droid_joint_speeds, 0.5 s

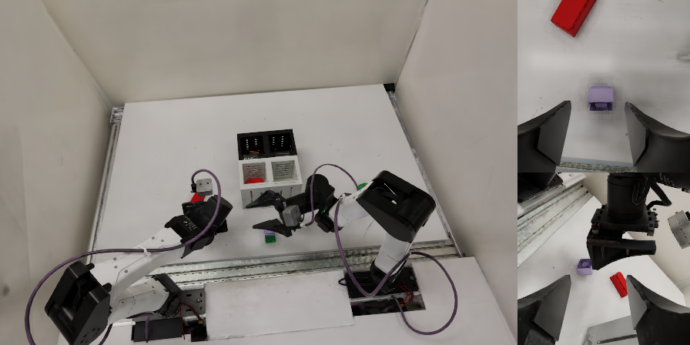R joints 40 101 29 71 -66 -44, 185 44 140, -28 96 0, 69 20 69, 59. L joints -47 63 33 -29 -33 -42, 216 184 74, 69 6 -72, 8 -100 -1, 61. Camera -184 49 966, 53 -3 -85, -10 -100 -2

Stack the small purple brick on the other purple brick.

[0.00, 0.00, 0.00, 0.00, 0.00, 0.00, 0.30, 0.00, 0.11, -0.12, 0.20, -0.01, -0.04, 0.28]
